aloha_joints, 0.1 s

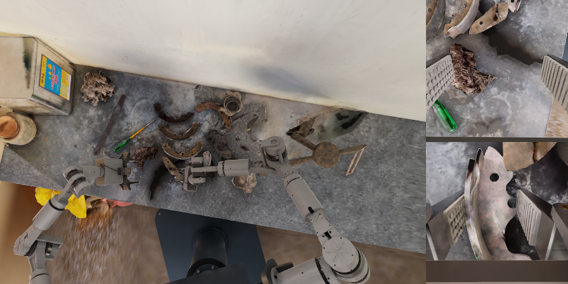R joints -38 97 18 -64 48 58 7, 340 15 30, 8 23 -97, 95 -33 0, 43. L joints 43 75 -52 -87 -70 82 45, 415 189 180, -9 -41 -91, -98 22 0, 78. Camera 318 -123 1488, 10 -2 -99, -26 -97 -1
[0.755, 1.310, -0.901, -1.518, -1.214, 1.425, 0.785, 0.97, -0.667, 1.696, 0.321, -1.115, 0.845, 1.014, 0.125, 0.53]

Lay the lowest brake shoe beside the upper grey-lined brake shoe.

[0.755, 1.310, -0.901, -1.518, -1.214, 1.425, 0.785, 1.00, -0.671, 1.696, 0.320, -1.113, 0.843, 1.009, 0.123, 0.66]
